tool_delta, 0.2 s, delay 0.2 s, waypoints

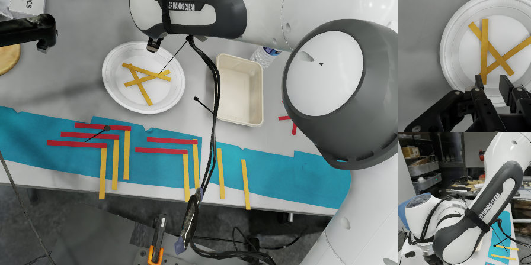R 121 726 543, 1 100 2, -20 3 -98, 27. Camera 865, 29 88 38, 95 -31 0

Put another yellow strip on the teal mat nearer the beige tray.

R486493506497499499499
